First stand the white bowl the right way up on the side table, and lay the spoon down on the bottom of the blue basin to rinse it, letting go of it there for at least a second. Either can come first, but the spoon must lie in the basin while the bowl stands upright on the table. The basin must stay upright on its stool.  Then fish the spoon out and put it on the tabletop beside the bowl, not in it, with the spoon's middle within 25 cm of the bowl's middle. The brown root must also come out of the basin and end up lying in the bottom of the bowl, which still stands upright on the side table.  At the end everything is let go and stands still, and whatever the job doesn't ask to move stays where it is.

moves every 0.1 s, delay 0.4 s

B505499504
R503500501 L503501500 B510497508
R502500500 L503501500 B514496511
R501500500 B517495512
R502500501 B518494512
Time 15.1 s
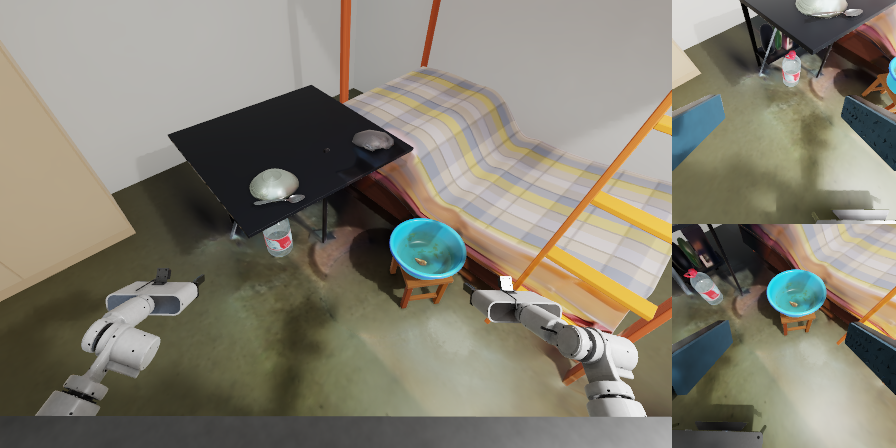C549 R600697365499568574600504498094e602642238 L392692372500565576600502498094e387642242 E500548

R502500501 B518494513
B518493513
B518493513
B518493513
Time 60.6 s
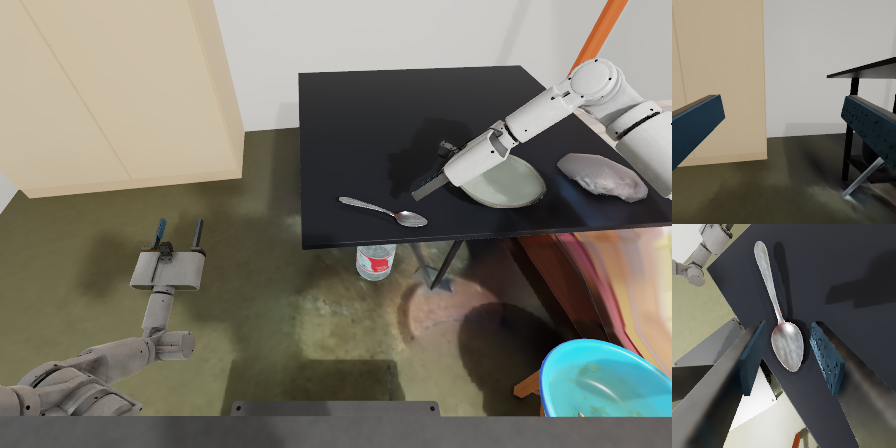C548 R546618380445583511545519587036e628567316 L399663402500477597600500500094e403626285 E500548

R497500501502498498500e495496501
hold
hold
hold
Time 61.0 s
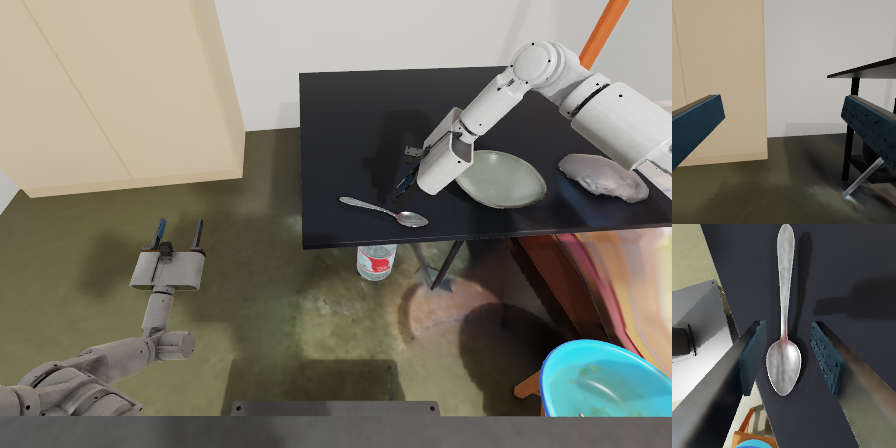C548 R539620380458590511526501597036e616558320 L399663402500477597600500500094e403626285 E500548

hold
R496505500
R493510500
R493512500500501500500
R494511500
R494512500500501500500
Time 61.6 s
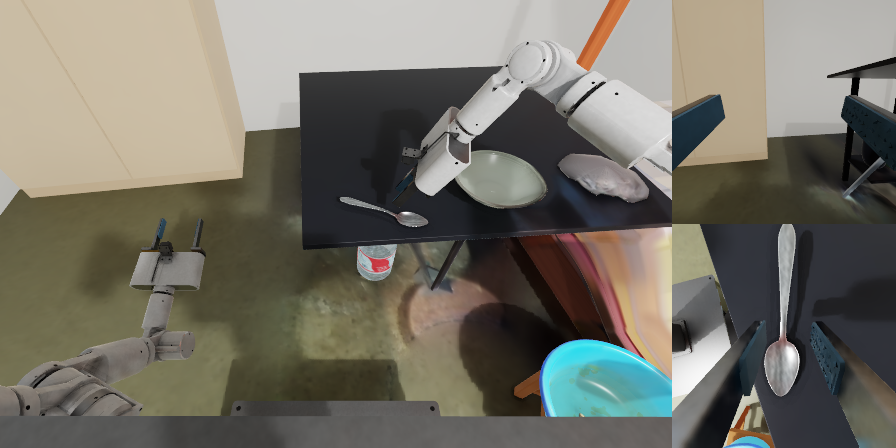C548 R539620381458590512527500596036e615558320 L399663402500477597600500500094e403626285 E500548

R493512501
R493512501499501500500
R493511500
R493511501
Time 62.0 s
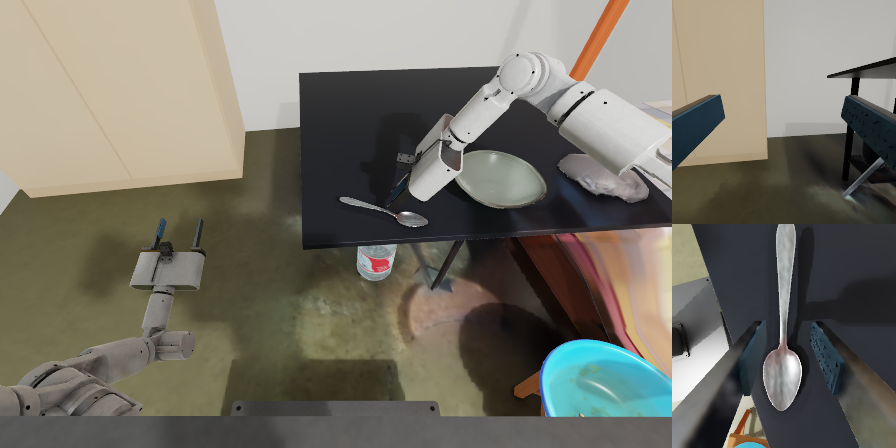C548 R536625381458590512528500596036e614560320 L399663402500477597600500500094e403626285 E500548

R494513502
R494513501
R496510500
R498508500
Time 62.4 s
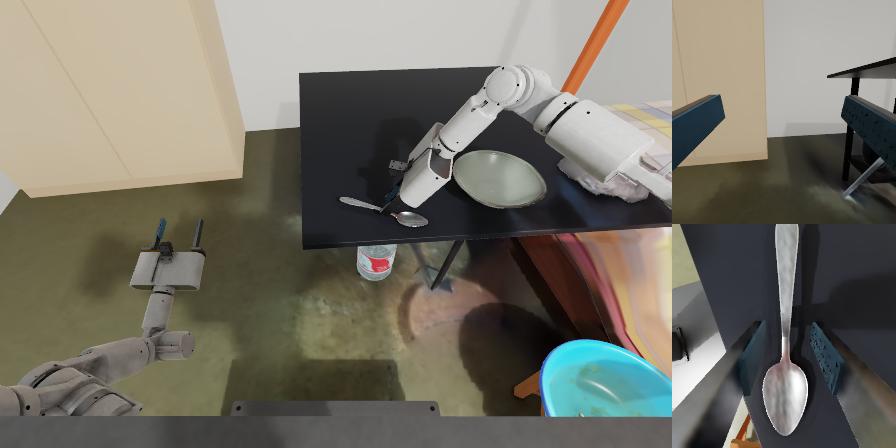C548 R533630381458590512530501596036e611563320 L399663402500477597600500500094e403626285 E500548

R500505500500500500464
R500501500500500500464
R500500500500500500476
R500501500500500500489
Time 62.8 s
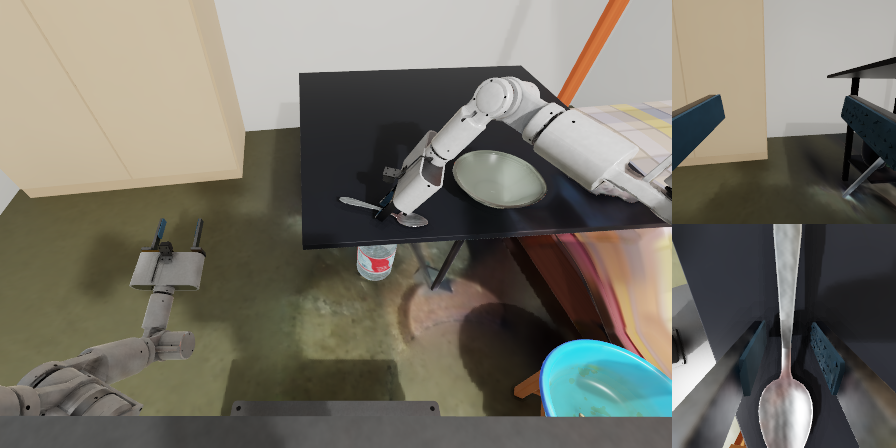C548 R532634382458590512530501596036e609564320 L399663402500477597600500500094e403626285 E500548

R500501500500500500491
R500501500500500500491
R500500500500500500491
R500494500
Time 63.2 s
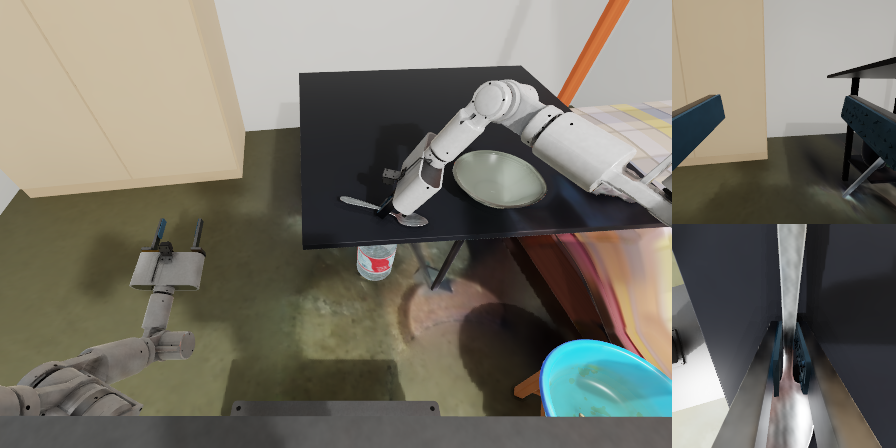C548 R532634382458590512530501596010e609565320 L399663402500477597600500500094e403626285 E500548

R500489500
R500488500
R500488501
R500487501
R500487500
R500487500
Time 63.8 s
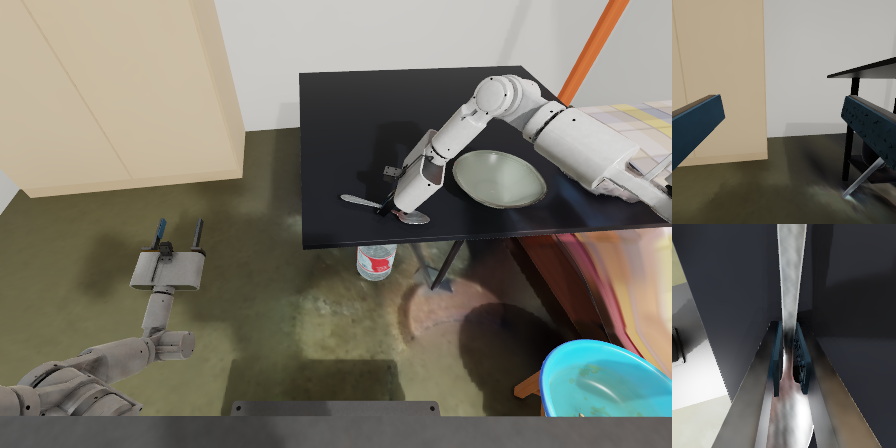C548 R532632382459590512530501596009e609563320 L399663402500477597600500500094e403626285 E500548

R500487500
R500488500
R500494500
hold
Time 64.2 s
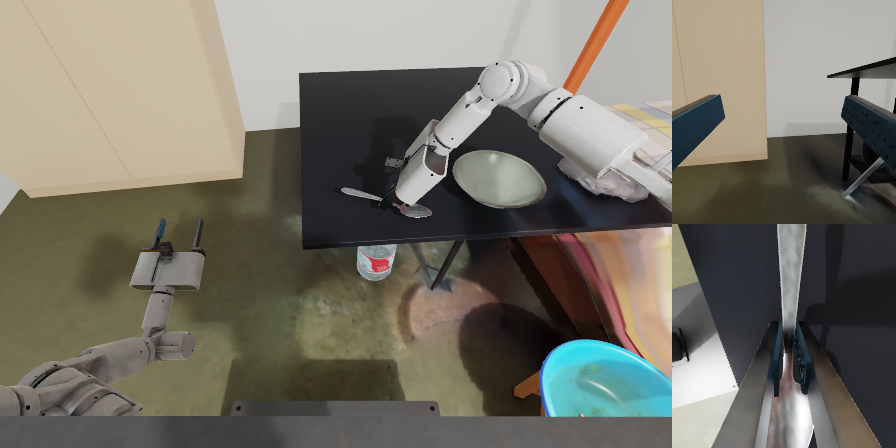C548 R532626382459590512529501596009e608560320 L399663402500477597600500500094e403626285 E500548

hold
hold
R498500499e501501500
R492501494498500503491e500506500
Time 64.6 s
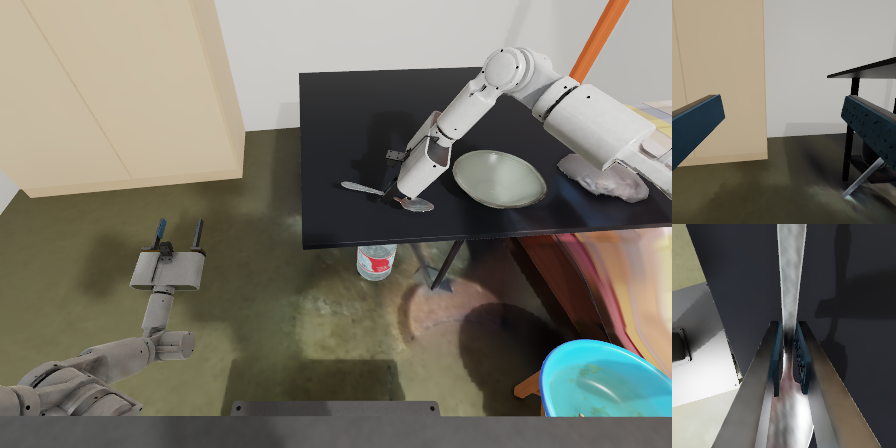C548 R532623382459590512529500596009e608558320 L399663402500477597600500500094e403626285 E500548

R485503487496499506492e501512499
R478504481494499508492e500518499
R472501476492499511491e499523498
R469498472490499515492e500528497
R469495471489499517491e500532495
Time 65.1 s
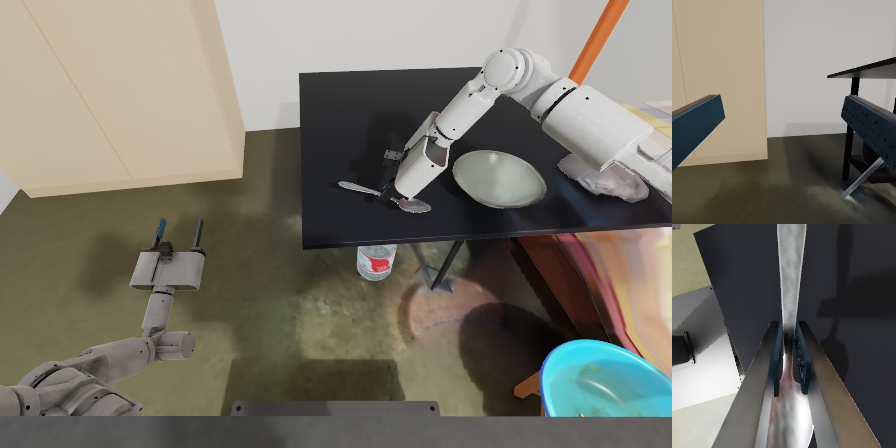C548 R528623379455589509529505596009e608561320 L399663402500477597600500500094e403626285 E500548

R470490471488500518491e499535493
R472484473487501520491e499538491
R478479477486502521491e499541488
R486476483486504522491e500543485
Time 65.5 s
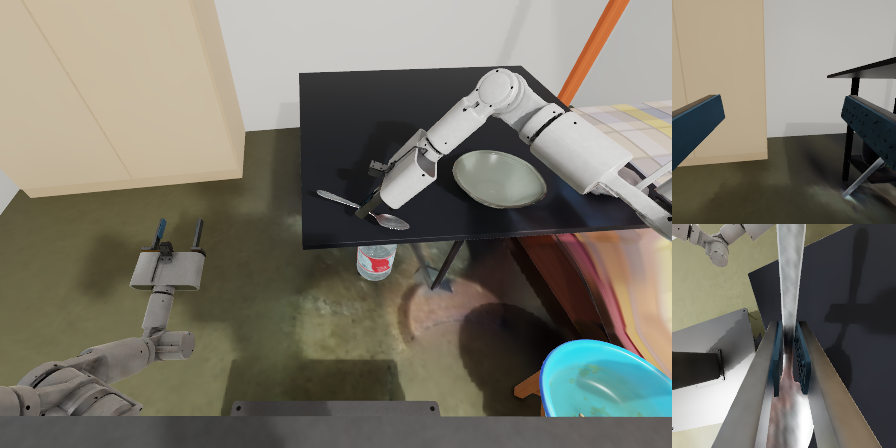C548 R515622367437578496524524594010e608572319 L399663402500477597600500500094e403626285 E500548

R496474489487505523491e502545481
R507475495488507523491e502545477
R518476502488509523491e503545474
R530481507488511522491e503543471
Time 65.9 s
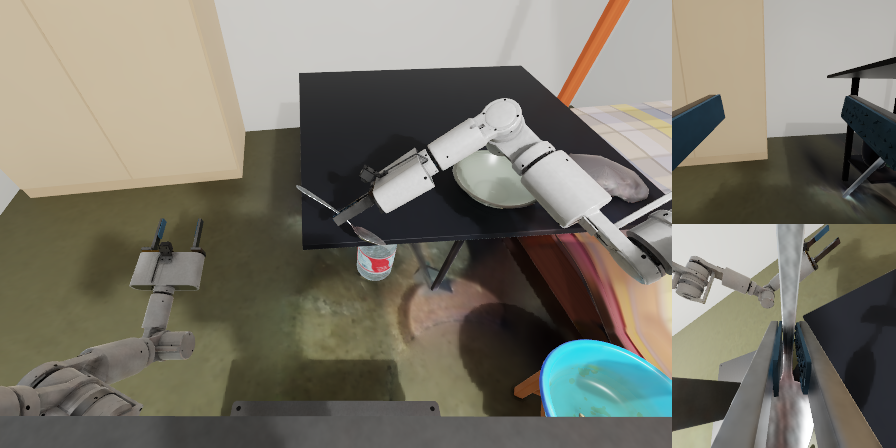C548 R505612357416552486515549586010e607589313 L399663402500477597600500500094e403626285 E500548

R542486511489513520491e504542468
R552494512490514518491e505539465
R561502511491515517491e506537462
R568509508493516514491e507534460
